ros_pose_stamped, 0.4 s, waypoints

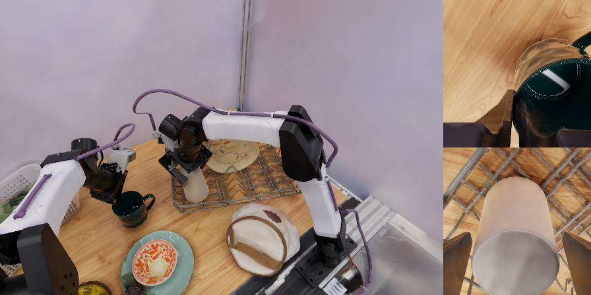R 412 -103 112, 40 7 -92, 31 -95 7, 83. L 464 125 95, 29 -36 -89, -81 -58 -3, 5. Camera -47 89 684, 60 -41 -68, -57 -82 0
right_pose: {position: {x: 0.4125, y: -0.1034, z: 0.1123}, orientation: {x: 0.965, y: 0.161, z: 0.205, w: 0.000}}
right_gripper: {position: 0.0831}
left_pose: {position: {x: 0.4641, y: 0.1247, z: 0.0954}, orientation: {x: 0.862, y: -0.449, z: 0.215, w: 0.096}}
left_gripper: {position: 0.0048}

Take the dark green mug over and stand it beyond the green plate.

right_pose: {position: {x: 0.4119, y: -0.1013, z: 0.1211}, orientation: {x: 0.961, y: 0.163, z: 0.221, w: -0.006}}
right_gripper: {position: 0.0841}
left_pose: {position: {x: 0.4629, y: 0.1286, z: 0.0679}, orientation: {x: 0.868, y: -0.442, z: 0.202, w: 0.101}}
left_gripper: {position: 0.0000}
